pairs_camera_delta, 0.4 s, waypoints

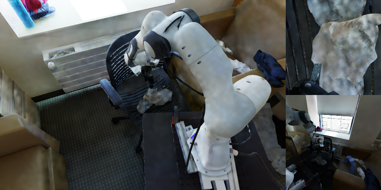R 43 -76 1271, 15 78 61, -38 -52 76, 88. Camera 1147, 0 -54 -84

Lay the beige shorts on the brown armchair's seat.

position x=+19 y=+77 z=+64 rotation rx=+0.8 ry=-0.9 rz=-0.5 grip=+1
